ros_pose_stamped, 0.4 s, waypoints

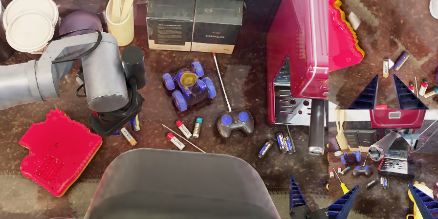R 238 -314 124, 92 27 -28, 28 -96 -1, 103. L 330 101 58, 0 0 -100, 71 -71 0, 32. Camera 61 -13 931, 34 2 -94, 7 -100 0
right_pose: {position: {x: 0.2377, y: -0.3136, z: 0.1244}, orientation: {x: -0.791, y: -0.110, z: -0.595, w: 0.090}}
right_gripper: {position: 0.1034}
left_pose: {position: {x: 0.3295, y: 0.1013, z: 0.0577}, orientation: {x: -0.924, y: -0.382, z: -0.002, w: 0.001}}
left_gripper: {position: 0.0322}

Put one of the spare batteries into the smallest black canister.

left_pose: {position: {x: 0.3205, y: 0.0957, z: 0.0120}, orientation: {x: -0.931, y: -0.365, z: -0.002, w: -0.002}}
left_gripper: {position: 0.0319}
